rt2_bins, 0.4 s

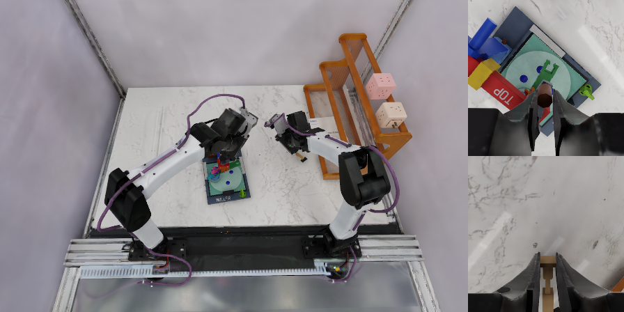R 399 -196 45, 53 17 -83, 65 -71 27, 15. L 293 30 181, 45 -35 -82, -64 -77 -2, 14. Camera -167 28 953, 50 0 -87, -1 -100 -1

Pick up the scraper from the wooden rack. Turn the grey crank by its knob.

0 97 129 127 129 128 131 255 121 129 128 128 128 128 255
